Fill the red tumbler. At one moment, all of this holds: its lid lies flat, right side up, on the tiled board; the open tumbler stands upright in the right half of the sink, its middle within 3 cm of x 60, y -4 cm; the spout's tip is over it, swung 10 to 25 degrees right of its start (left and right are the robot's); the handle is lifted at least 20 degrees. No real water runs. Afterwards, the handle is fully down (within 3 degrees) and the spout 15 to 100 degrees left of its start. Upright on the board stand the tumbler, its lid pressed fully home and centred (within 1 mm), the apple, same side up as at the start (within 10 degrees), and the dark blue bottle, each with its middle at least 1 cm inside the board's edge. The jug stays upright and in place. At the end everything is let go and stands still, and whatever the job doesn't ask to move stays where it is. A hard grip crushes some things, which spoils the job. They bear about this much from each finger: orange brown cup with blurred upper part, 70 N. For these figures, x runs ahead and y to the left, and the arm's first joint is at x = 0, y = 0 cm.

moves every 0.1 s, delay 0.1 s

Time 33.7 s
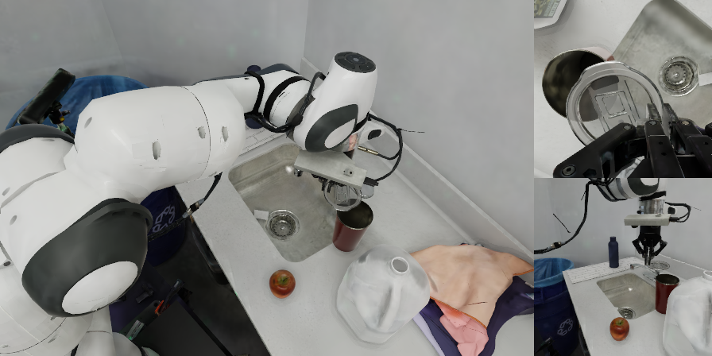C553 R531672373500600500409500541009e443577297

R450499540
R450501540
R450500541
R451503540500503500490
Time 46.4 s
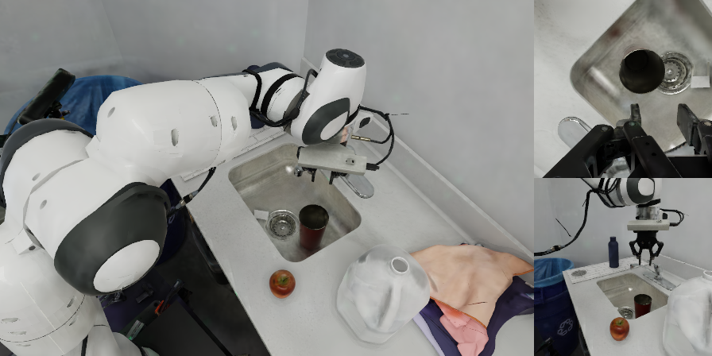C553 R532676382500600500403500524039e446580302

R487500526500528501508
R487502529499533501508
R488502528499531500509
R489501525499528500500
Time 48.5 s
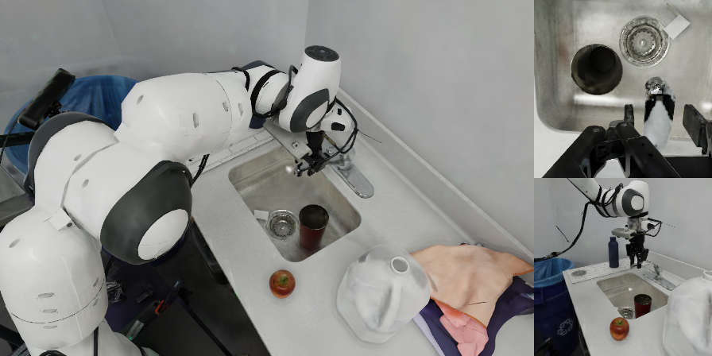C553 R523687399499600500442499581049e450585311

R500500499500500499460
R500500499500500499461
R507500491500493499471
R513500483500487499473
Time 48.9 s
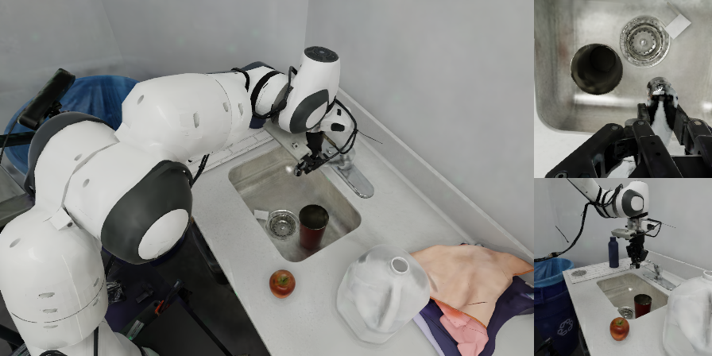C553 R524687398499600499439500579026e450585311

R520500477500482500473
R522500477500481500473
R519500483501485500490
R514499488501490500490
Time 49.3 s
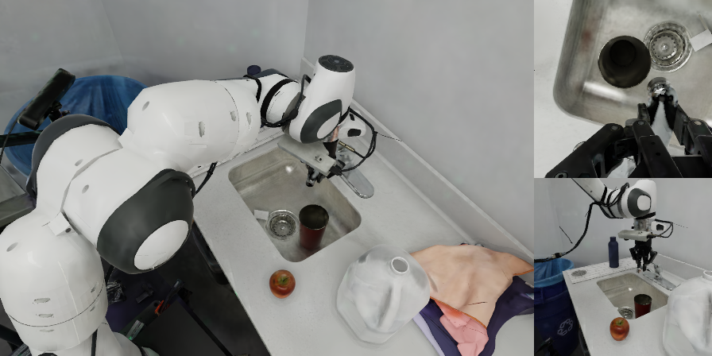C553 R531687390499600499422500563026e451584309

R507499495500495500525
R503499498500499500525
R501499500500501500525
R500500500500500500519
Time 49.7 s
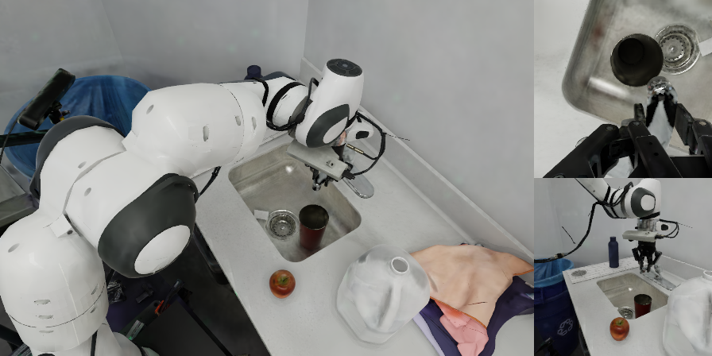C553 R534687388500600500418500558037e452584308

R500500500500500500510
hold
hold
hold
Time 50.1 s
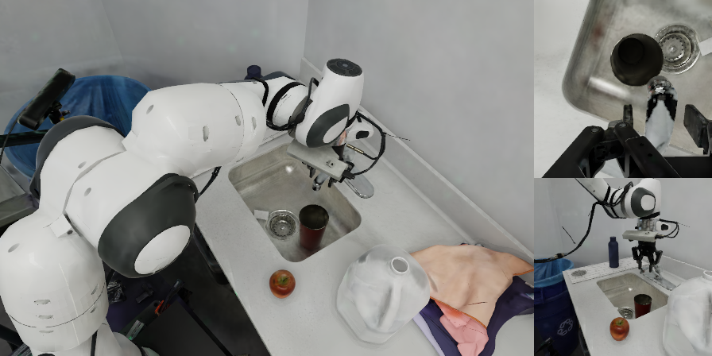C553 R534687388500600500418500558051e452584308

R500488500
R500476500
R501470506503503498500
R502475512506505496500
R505490522510509491500
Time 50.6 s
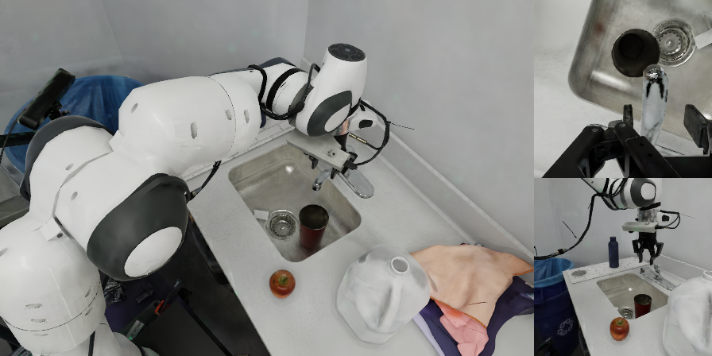C553 R534678390502600503420500560051e450583307

R507498529513512488500
R508501535515514484505
R510500535515515483505
R510504529511513485505
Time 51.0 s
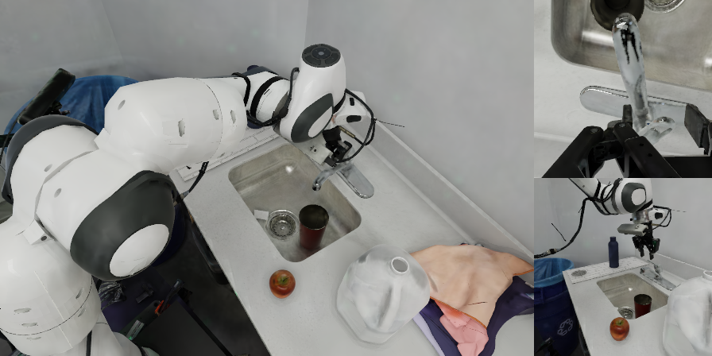C553 R538675403521596520432500573054e447581306

R509508522508510489500
R512516514504505494500
R512523511502502497500
R511522506
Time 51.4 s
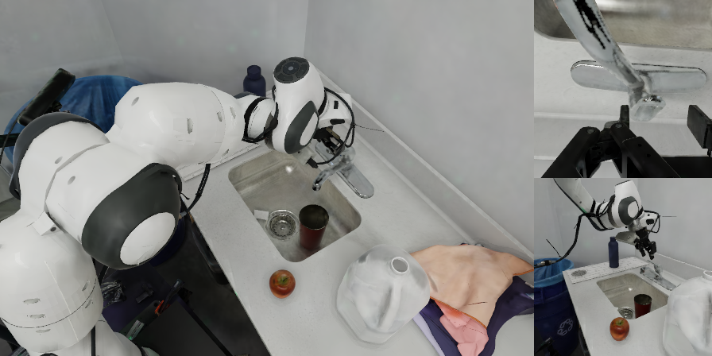C553 R541680411535590526441500581057e448583309

R508516507
R503506503500500499460
R502500501500500499460
R501499500500500500460
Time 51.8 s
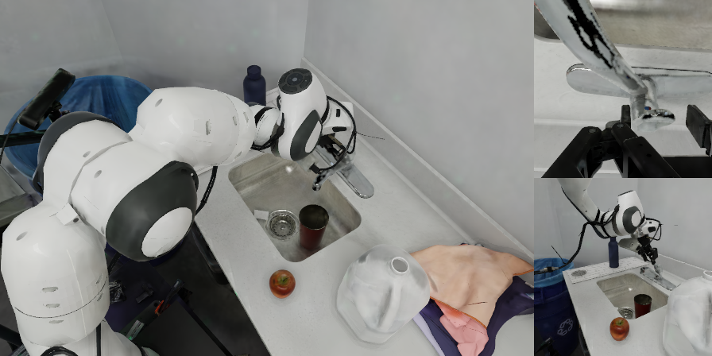C553 R543686413536589526441500581050e451586313

R500499500500500500460
R503495502497500504464
R507491505494500508468
R511487508492500512468
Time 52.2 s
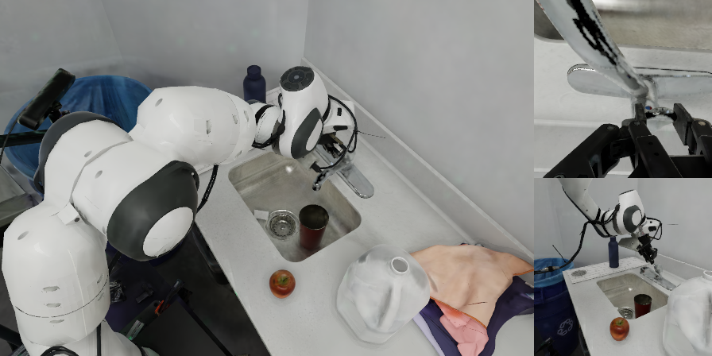C553 R544686413534591524442501581031e452587314

R513486509493500512468
R514488510493500511490
R514489511493500511490
R513491510494500509490
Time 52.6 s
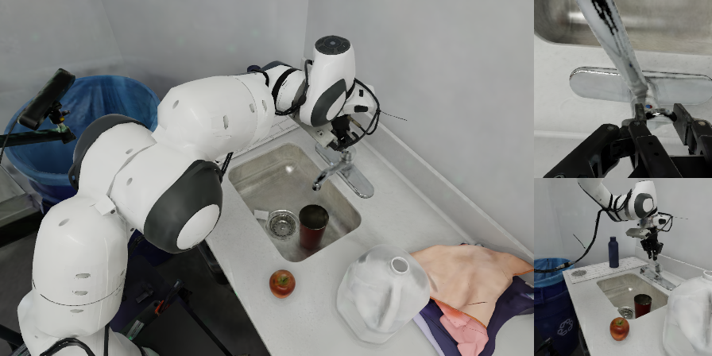C553 R548682416518598512442501581031e459594319

R512492509496499507490
R507495506499500503490
R503497504
R501499502
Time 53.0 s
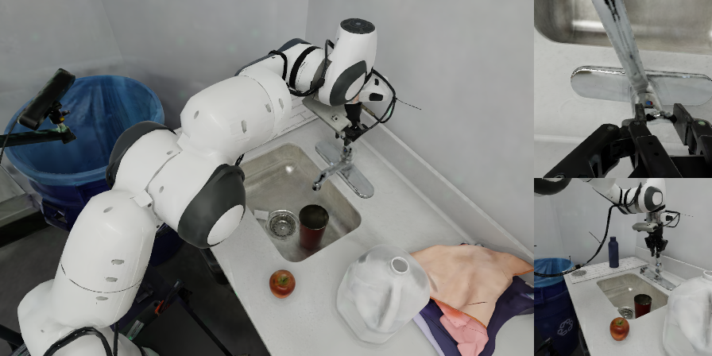C553 R551680418510599506442501581031e465602325

R501499502
R501499502
R500499502
R500499502
